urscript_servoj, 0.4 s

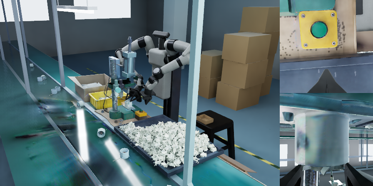R joints -62 33 -114 -121 -117 26 -73, 335 38 122, 85 22 -48, -25 97 -1, 47. L joints -70 85 -86 -127 10 18 -52, 299 213 141, -2 -26 -97, -99 11 -1, 0. Camera 1281 1545 823, -54 -77 -34, -82 57 0
servoj([-1.0795, 0.5798, -1.9935, -2.1183, -2.0446, 0.4515, -1.2772]) # right
rq_move(122) # right
servoj([-1.2149, 1.4837, -1.5038, -2.2117, 0.1677, 0.3087, -0.9004]) # left
rq_move(255) # left

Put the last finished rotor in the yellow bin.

rq_move(162) # right
